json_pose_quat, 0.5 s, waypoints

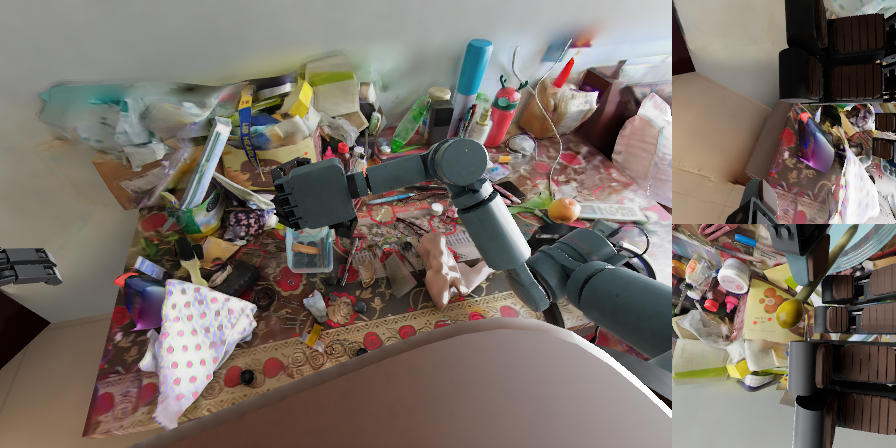R 514 -118 176, 88 -22 -42, -32 -93 -17, 7, tips -71 -82 99, -70 -102 106, -44 -103 98, -14 -81 61, 5 -92 54. L 413 361 213, 25 9 -96, 64 -76 10, 114, tips -78 57 118, -104 184 107, -80 197 103, -12 82 60, 8 92 53. Base. Head -22 49. Camera 58 -22 627, 61 -23 -76, -35 -94 0
{"right": {"position": [0.514, -0.118, 0.176], "rotation": [0.016, 0.824, -0.181, 0.537], "gripper": 0.007, "thumb": [-0.071, -0.082, 0.099], "index": [-0.070, -0.102, 0.106], "middle": [-0.044, -0.103, 0.098], "ring": [-0.014, -0.081, 0.061], "little": [0.005, -0.092, 0.054]}, "left": {"position": [0.413, 0.361, 0.213], "rotation": [0.001, 0.928, 0.347, 0.134], "gripper": 0.114, "thumb": [-0.078, 0.057, 0.118], "index": [-0.104, 0.184, 0.107], "middle": [-0.080, 0.197, 0.103], "ring": [-0.012, 0.082, 0.060], "little": [0.008, 0.092, 0.053]}, "base": [0.000, 0.000, 0.000], "head": [-0.383, 0.854]}

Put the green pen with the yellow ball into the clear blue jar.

{"right": {"position": [0.508, -0.109, 0.162], "thumb": [-0.072, -0.082, 0.099], "little": [0.005, -0.092, 0.053]}, "left": {"rotation": [0.002, 0.928, 0.348, 0.134], "gripper": 0.116, "ring": [-0.012, 0.082, 0.061]}, "head": [-0.381, 0.854]}
